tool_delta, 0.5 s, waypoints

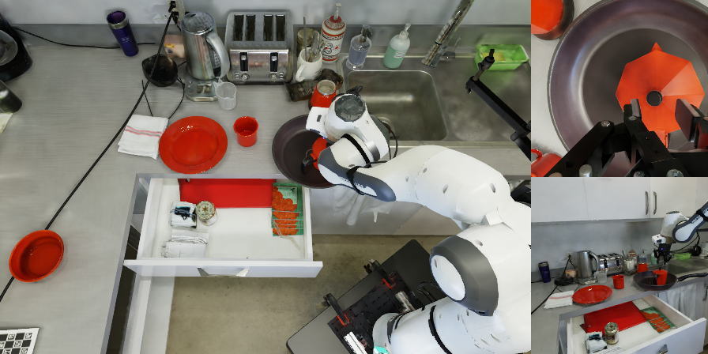R 208 941 610, 5 94 34, 46 28 -84, 39. Camera 1286, 0 89 45, 100 0 0

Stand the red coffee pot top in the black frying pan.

R651479555493493526492
